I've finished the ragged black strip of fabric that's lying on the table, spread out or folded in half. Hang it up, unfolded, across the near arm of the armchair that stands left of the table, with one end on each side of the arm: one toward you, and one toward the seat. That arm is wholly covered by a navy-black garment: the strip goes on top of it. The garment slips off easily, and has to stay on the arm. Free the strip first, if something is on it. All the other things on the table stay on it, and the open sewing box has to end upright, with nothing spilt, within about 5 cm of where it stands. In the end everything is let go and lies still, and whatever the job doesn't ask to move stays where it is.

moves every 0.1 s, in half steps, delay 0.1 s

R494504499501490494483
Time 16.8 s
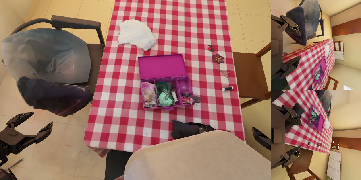C569 R630661282472556578594500533093e592643173 L407662287533558575592499460092e439643177

R487506498500480490483
R482514493499470484486
R478516492500462478494e550460471
R474520490500456476500e562454471
R472524489497452474500
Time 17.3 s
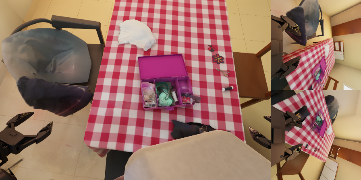C569 R625663281461560569579484559076e599638170 L407662287533558575592499460092e439643177

R470524489497450474500
R472522491499450474500
R474520490499452474500
R472520491499452472500e559466512
R472520491499450472500e561462513
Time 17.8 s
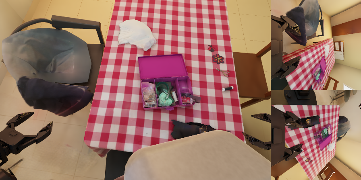C569 R617667279450572549539468586076e613631172 L407662287533558575592499460092e439643177

R472522491499450472500
R472520491499450474500
R472518493499450474500
R475518494499452472500e556460530
R472518493501450471500e557454532
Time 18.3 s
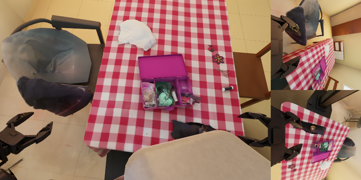C569 R610672278453584527489464593076e626624179 L407662287533558575592499460092e439643177

R470518489501448471500
R470518491499450474500
R471516495501450473500
R473516495501450471500
R470516493501450473500e543454557
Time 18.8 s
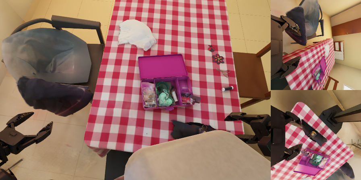C569 R603677276468594509441473576076e638614190 L407662287533558575592499460092e439643177

R470516493501448473500e544448563
R468530490499448472500
R462540493501450471500
R460554491500454476500
R461554489499462482500
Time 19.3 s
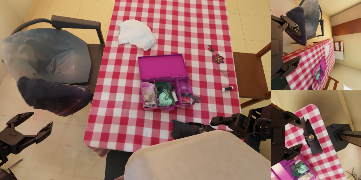C569 R594686275490599501410490542076e646605206 L407662287533558575592499460092e439643177

R483540487499474486500
R486536492500478488500e481570507
R477540498500480490500e469602499
R479524506501490496500
R491506504
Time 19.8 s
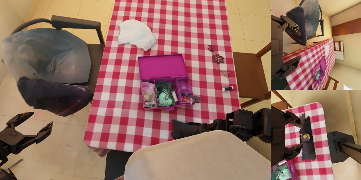C569 R590695272500600500403500525076e645608216 L407662287533558575592499460092e439643177

hold
hold
hold
R496518501
R492536499
R491540496
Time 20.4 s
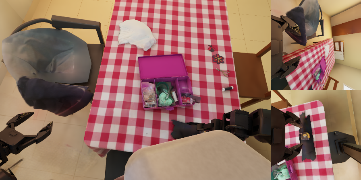C569 R589699273501600500403500525076e643612216 L407662287533558575592499460092e439643177

R495536497
R498530498
R498528498
R498516500
R498506500
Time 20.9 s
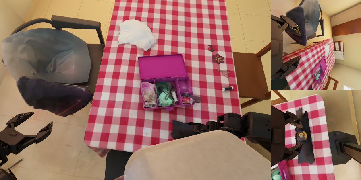C569 R589706272500600500403501525076e641617215 L407662287533558575592499460092e439643177

hold
hold
R500500500500500502460
R500500500500500502460
R502500500500500500464
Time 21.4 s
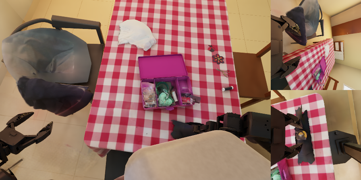C569 R589706273500600500403500525050e641617215 L407662287533558575592499460092e439643177

R500500500500500500482
R500500500500500500485
R500500500500500500485
R500500500500500500485
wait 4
R500474500
R502448500
R521438525502508500490
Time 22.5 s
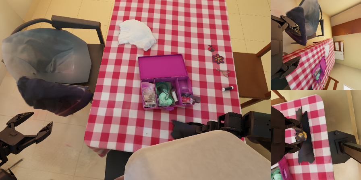C569 R589701272499600500403500525048e642615216 L407662287533558575592499460092e439643177

R539440546502518498490
R561462570502526498490
R572484585502530500490
R579496589502534500490
R575498590502532500490
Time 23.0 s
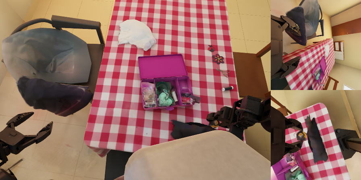C569 R603693289500600500411500546048e643612220 L407662287533558575592499460092e439643177

R572504585500530500490
R568508583500530500490
R542532555502522500490
R522554531502512500490
R505564507
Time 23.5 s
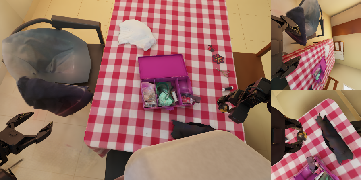C569 R617700304501600500423500563048e639618228 L407662287533558575592499460092e439643177

R501558504
R498544500
R498534500
R500516502
R498504500
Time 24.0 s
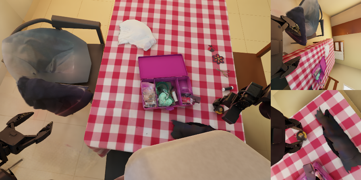C569 R617711304501600500423501564048e636623229 L407662287533558575592499460092e439643177

hold
hold
R498500502500500502525
R498500502500500502525
R500498502500500500520
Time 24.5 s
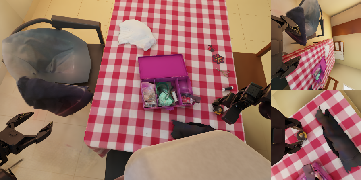C569 R617710305500600500423500564064e636623229 L407662287533558575592499460092e439643177

R500500500500500500508
hold
hold
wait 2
R500474500
R500450500
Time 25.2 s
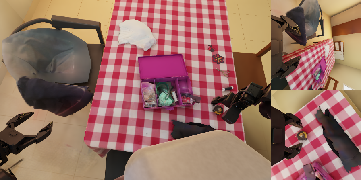C569 R617709304500600500423500564071e637622229 L407662287533558575592499460092e439643177

R496426499502502502500
R490418490501506504500
R459432465498522513500
R431450443496538523500
R414470420495542529500
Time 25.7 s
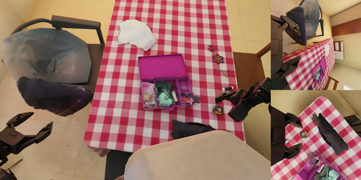C569 R608691299489599500436493576071e641616220 L407662287533558575592499460092e439643177

R414480418495544529500
R411486414493544530500
R407484415493546530500
R406492419495546529500
R405500426497542529500
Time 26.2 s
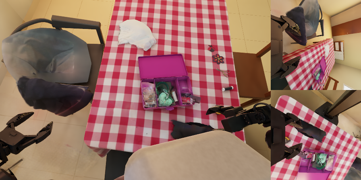C569 R585687280464593507477484596071e639616197 L407662287533558575592499460092e439643177

R411516437496534525500
R417528446497528519500
R427540454497522515500
R430544460496516513500
R446544471497510509500
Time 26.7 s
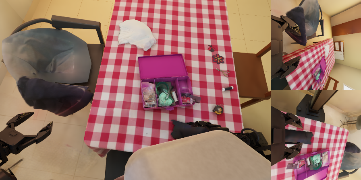C569 R566695268452586516504484599071e627624179 L407662287533558575592499460092e439643177

R455538478499506506500
R477524488
R493508493
hold
hold
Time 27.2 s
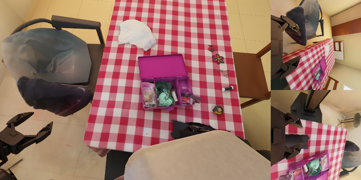C569 R560699265450585517507485599071e623626176 L407662287533558575592499460092e439643177

hold
R497514505500502498479
R493528505500502498479
R489532504498500500484
R489532504498500500494
R491526506
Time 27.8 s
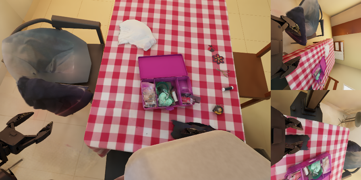C569 R559705266451586517508486599051e622628178 L407662287533558575592499460092e439643177

R492522503
R496512503
R498504502
hold
hold
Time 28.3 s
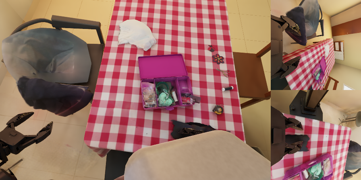C569 R558708267451586517508486599051e621630179 L407662287533558575592499460092e439643177

R498500500500500500460
R498500500500500500460
R500500500500500500460
R500500500500500500477
R500500500500500500491
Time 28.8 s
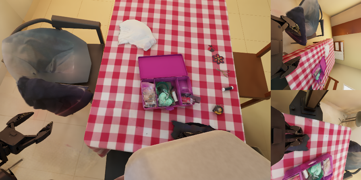C569 R557708267451585517508486599009e621630179 L407662287533558575592499460092e439643177

R500500500500500500492
R500500500500500500492
R500500500500500500492
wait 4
R500474502 L519488505505510503477
R500448502500498502492 L540476507509518506477
R503420506498498511492 L565462511514530512481
